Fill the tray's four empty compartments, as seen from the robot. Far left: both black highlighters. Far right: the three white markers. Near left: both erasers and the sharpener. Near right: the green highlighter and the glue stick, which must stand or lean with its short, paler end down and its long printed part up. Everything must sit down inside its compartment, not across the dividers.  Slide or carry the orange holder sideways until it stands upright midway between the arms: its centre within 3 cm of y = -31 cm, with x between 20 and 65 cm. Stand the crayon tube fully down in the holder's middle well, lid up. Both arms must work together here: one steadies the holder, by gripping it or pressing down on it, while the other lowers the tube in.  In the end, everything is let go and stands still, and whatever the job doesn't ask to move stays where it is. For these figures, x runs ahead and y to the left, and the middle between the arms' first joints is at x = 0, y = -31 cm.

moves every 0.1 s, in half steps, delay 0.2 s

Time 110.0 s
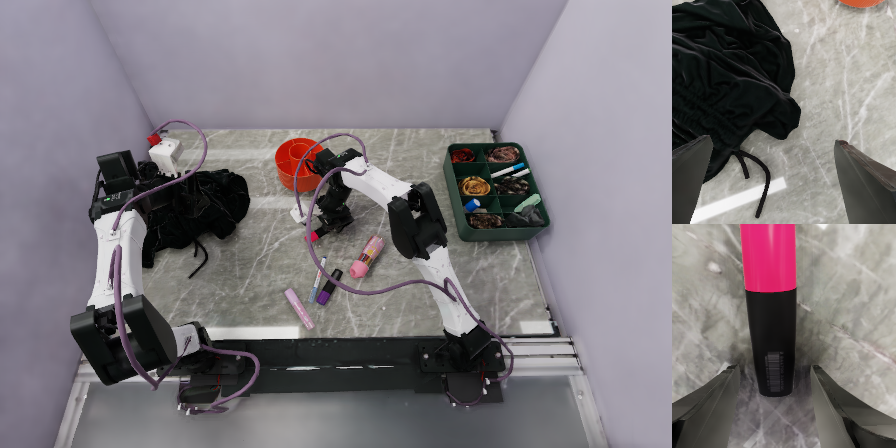C559 R498738384472593476440502580052 L416685379534559573593488466086

R501496498
R500496497
R500496500
R498496499
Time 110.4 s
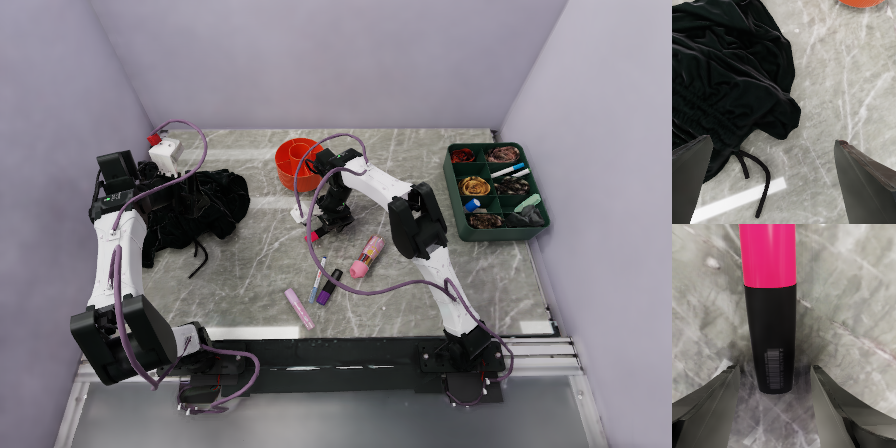C559 R498738384473593477440502580052 L416685379534559573593488466086

R498496499
R498496499
R498496499
R498496499
R498496499
R498496499
R498496499
R498496499
R498496499
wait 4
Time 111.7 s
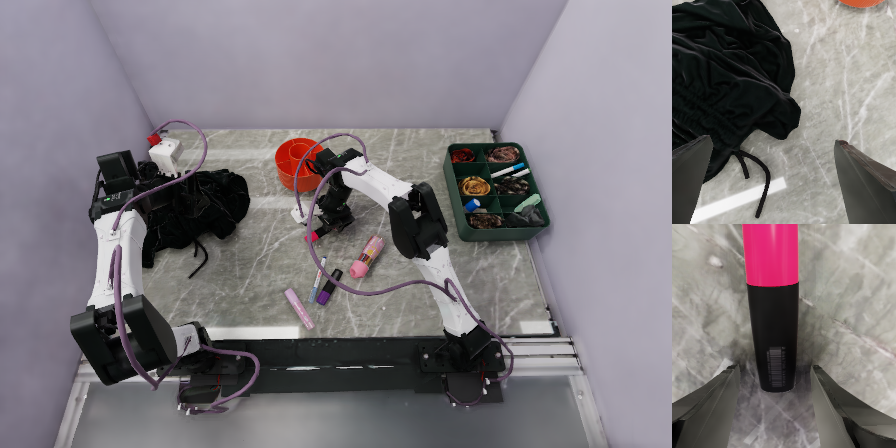C559 R498738384473593477440502580052 L416685379534559573593488466086

R497498500502500501460
R497498500502500501460
R497498500502500501460
R499500502500500500476
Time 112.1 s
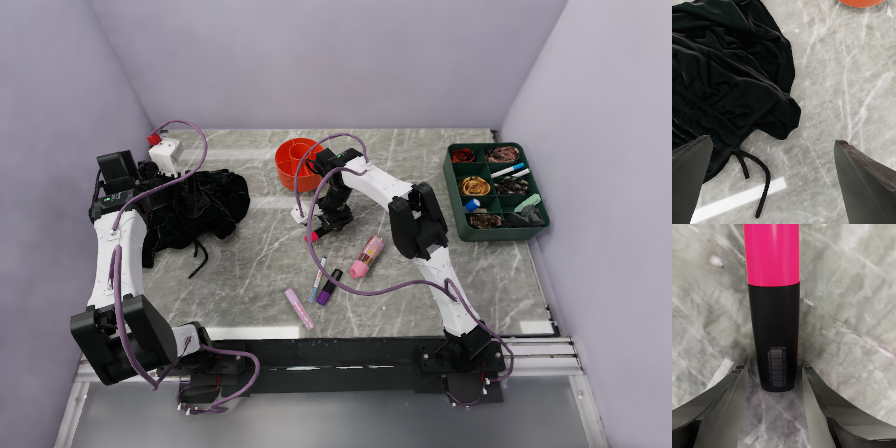C559 R498737384473593477440502580024 L416685379534559573593488466086

R499504502500500500476
R500504500500500500476
R499484502
R497464500
R499430502
R499400502
